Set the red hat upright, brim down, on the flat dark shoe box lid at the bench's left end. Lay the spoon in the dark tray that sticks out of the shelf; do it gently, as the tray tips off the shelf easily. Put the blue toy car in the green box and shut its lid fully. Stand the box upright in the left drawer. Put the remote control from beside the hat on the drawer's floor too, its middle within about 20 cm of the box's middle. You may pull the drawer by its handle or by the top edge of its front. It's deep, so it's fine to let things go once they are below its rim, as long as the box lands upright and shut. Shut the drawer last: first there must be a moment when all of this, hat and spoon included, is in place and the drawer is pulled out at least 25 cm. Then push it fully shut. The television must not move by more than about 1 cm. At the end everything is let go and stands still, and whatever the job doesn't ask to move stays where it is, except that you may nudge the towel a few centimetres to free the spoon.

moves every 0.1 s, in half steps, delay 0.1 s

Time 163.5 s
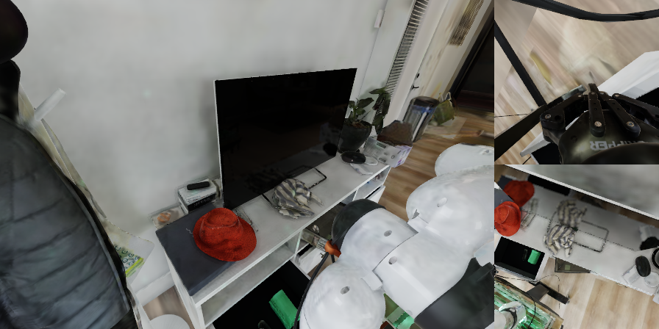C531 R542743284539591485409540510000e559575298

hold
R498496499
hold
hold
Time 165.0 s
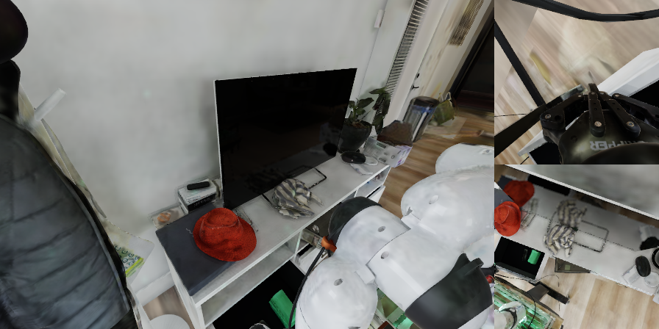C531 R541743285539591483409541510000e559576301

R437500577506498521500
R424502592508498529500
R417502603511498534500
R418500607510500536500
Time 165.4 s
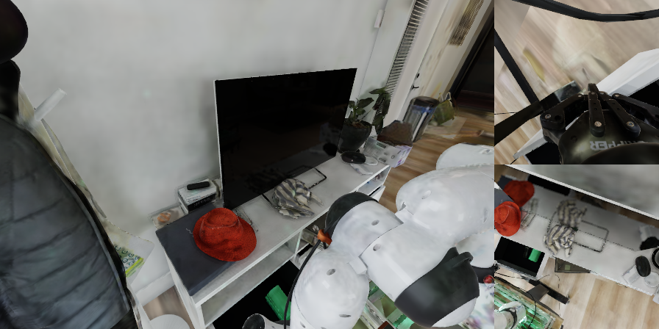C531 R535744292533593484407535509000e557576304

R420496606510500536500e485492552
R424494600509500538500
R428494595512500537500
R433492593512500535500
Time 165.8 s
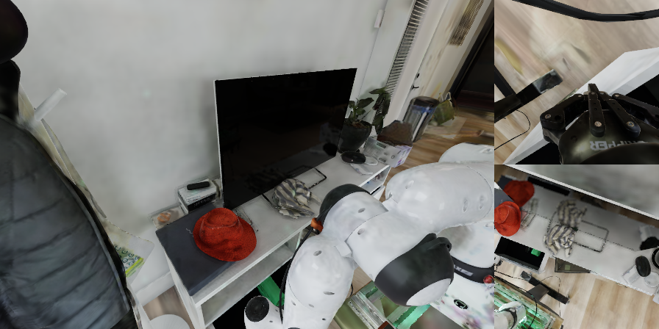C531 R524744305517598488402518509000e556576311

R433492591515500534500
R433494591517502534500
R433498593521502534500
R431500596523502534500
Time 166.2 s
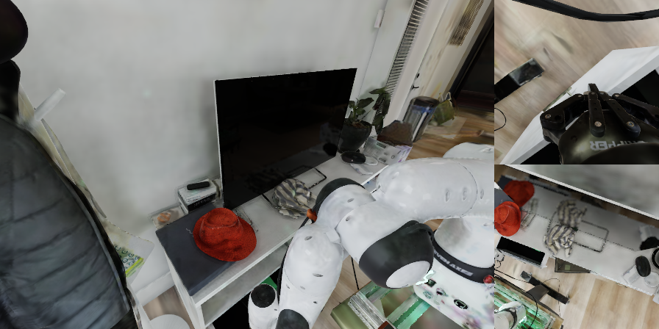C531 R515743316502600493400503509000e554576316

R430502596527502535500
R427506597530502534500
R441506578523502528500
R442506575524502526500
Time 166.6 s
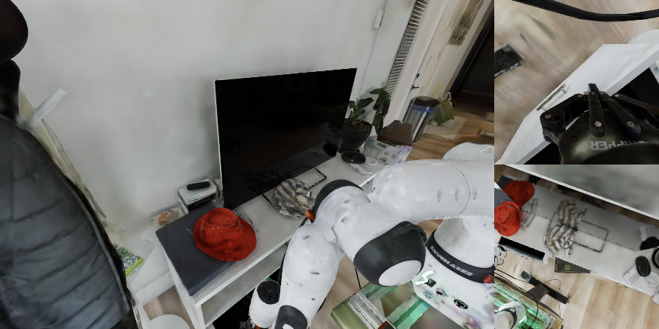C531 R508743327489599503401489509000e555579318

R446506569522502523500
R449506566523504521500
R459504554518504518500
R460504549514504515500
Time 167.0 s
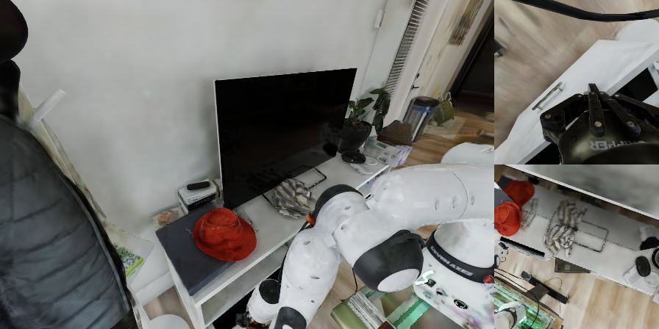C531 R502743334481598509402481508000e556583318

R464502544512504514500
R468502538511504512500
R468500538509504511500
R468500536508504509500
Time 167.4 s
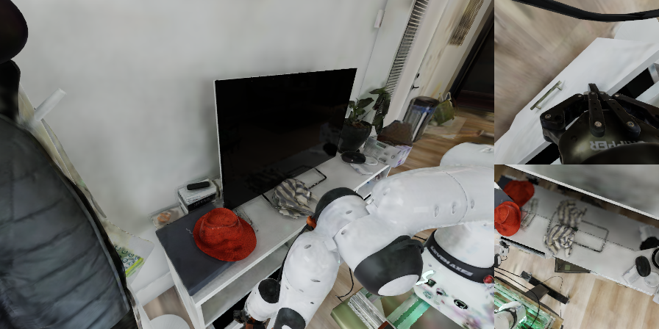C531 R500744337479597512403478507000e556585318

R471500533508504509500
R471500533506506508500
R471500535506506508500
R471500533506504508500
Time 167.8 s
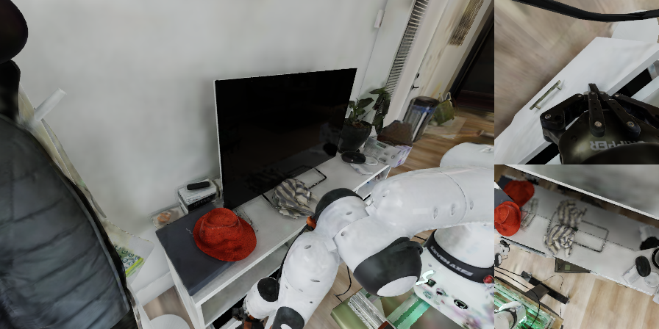C531 R498744339478597513403477507000e557586318

R474500530505504506500
R475500526505504506500
R479500523505504506500
R481500521505504506500
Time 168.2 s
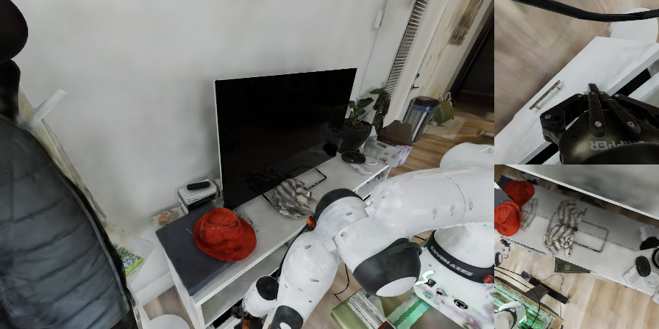C531 R497744341478597514403477507000e557586318

R482500520505504506500
R482500518505504506500
R485500516505504506500
R488500511503502505500
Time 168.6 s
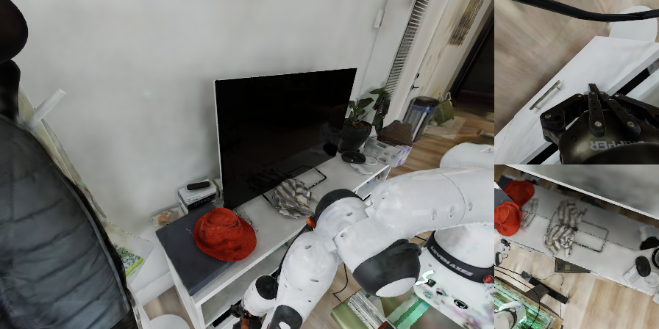C531 R496744342477596514403476508000e557587318

R492498506
R494498507
R494496507
R494496507
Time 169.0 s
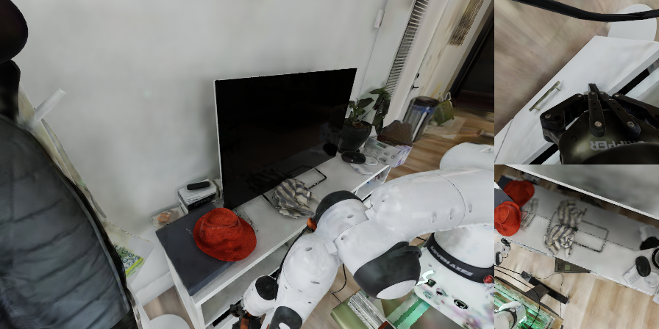C531 R495744342476596515404475508000e557588318

R493494508
R493494508
R493494508
R493494508
R493494508
R493494508
R507482490
R523468471
R531446459501500502540
R542424450500500500540
R545404447497500495540
R547390449496500493540
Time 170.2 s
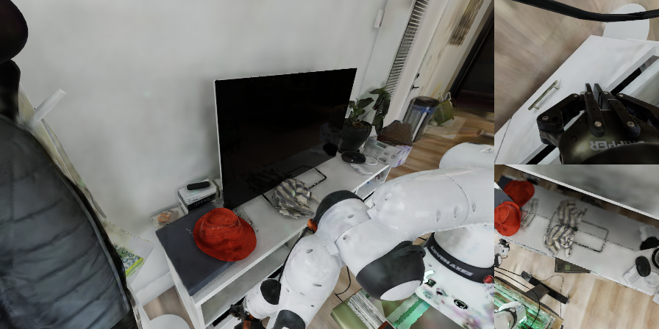C531 R495740341472594518405470508015e557585317

R550382452495500490540
R554378453495498490540
R557388455495496490540
R557400455495494488540
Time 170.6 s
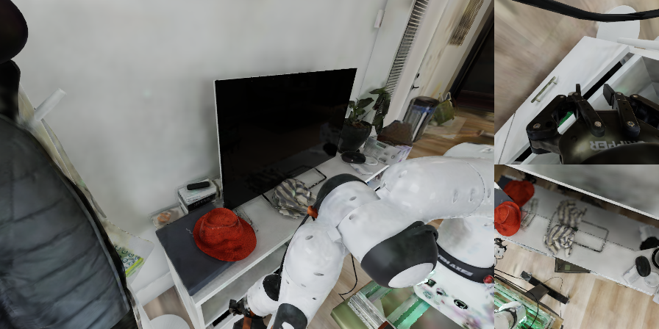C531 R495727339471594518405469510049e554572315

R556428458495494488534
R553450464495494490525
R548470464495494490517
R546480466497494491508
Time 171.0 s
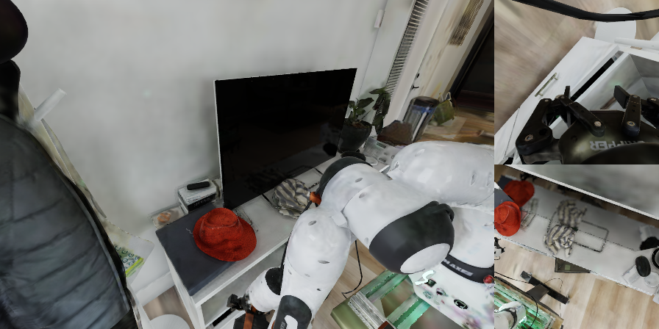C531 R497718337472594518405470511082e553562314

R541484466496494493500
R537484467496492493500
R534486470496494493500
R528490483498496493500
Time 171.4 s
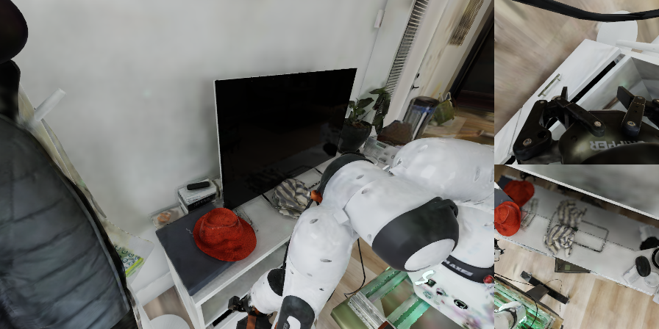C531 R499717334473595517405472509086e553560314

R522494496
R516502503
R509506505
R503508503
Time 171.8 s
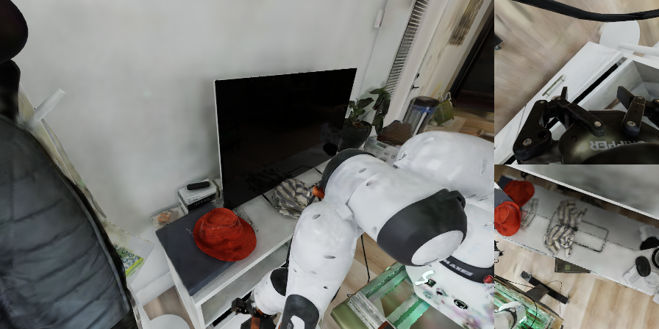C531 R502715333475596516404474508086e553557314

R499506502
R496506501
R496506501
R495506503
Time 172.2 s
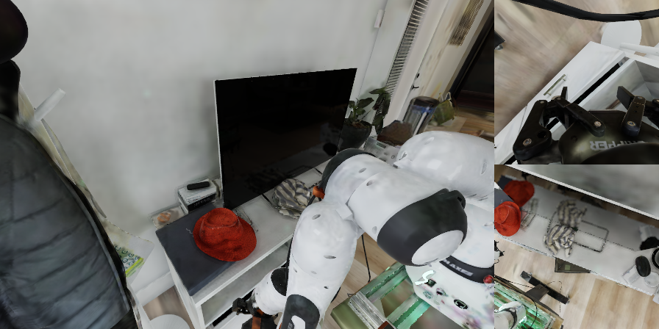C531 R503715333476596516404474508086e553557314

R493504502
R493504502
R493504502
R495504503
R497504503
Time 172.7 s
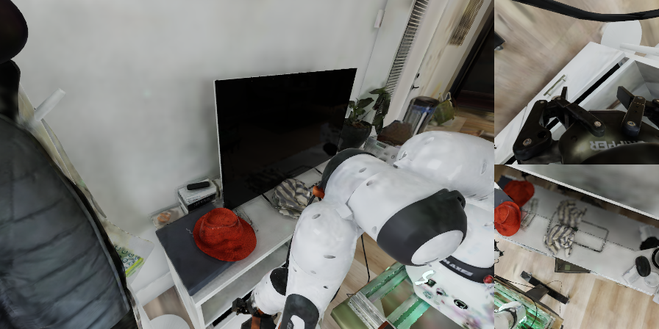C531 R503715333476596516404474508086e553557314

R499504502
R500506500
R500504500
hold
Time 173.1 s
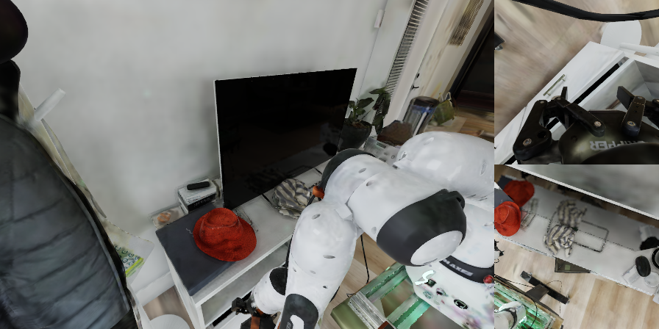C531 R503716333476596516404474508086e553557314

hold
hold
hold
hold
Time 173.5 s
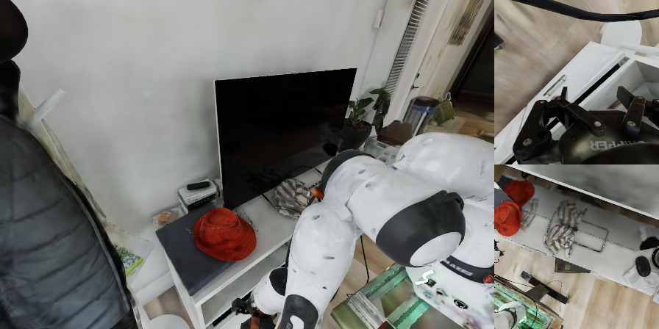C531 R502716333476596516404474508086e553558314

hold
hold
hold
hold
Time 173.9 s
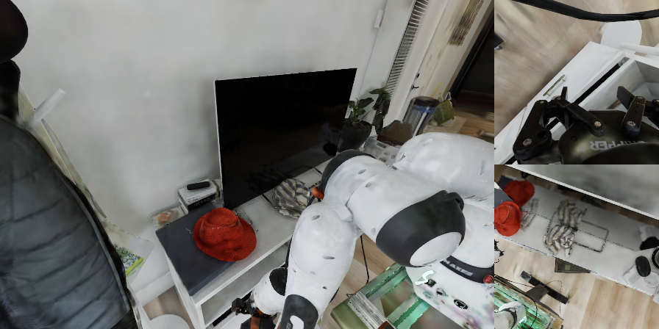C531 R502716333476596516404474508086e553558314

hold
hold
hold
hold
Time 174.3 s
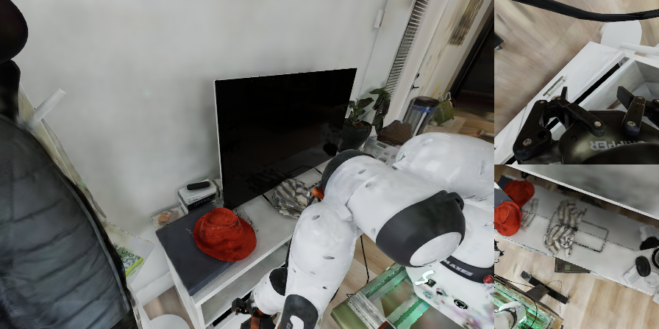C531 R502716333476596516404474508086e553558314

hold
hold
hold
hold
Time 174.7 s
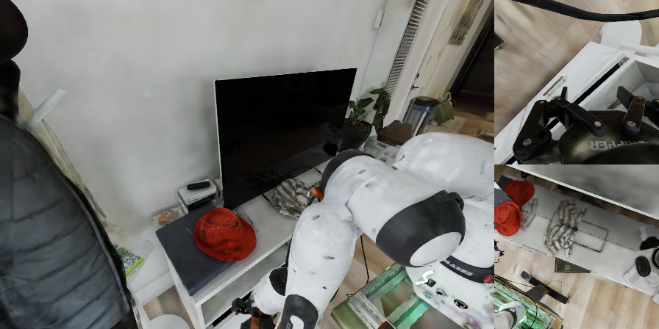C531 R502716333476596516404474508086e553558314

done
